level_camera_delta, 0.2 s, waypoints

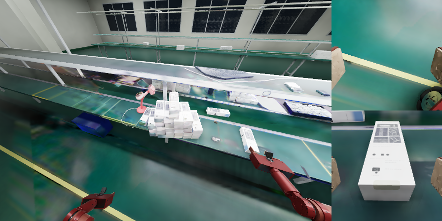R 592 590 262, 31 35 88, 94 0 -34, 74. L -404 869 81, 0 94 35, 100 0 -1, 74. Base. Camera 666, 0 68 74, 100 0 0

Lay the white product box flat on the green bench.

done
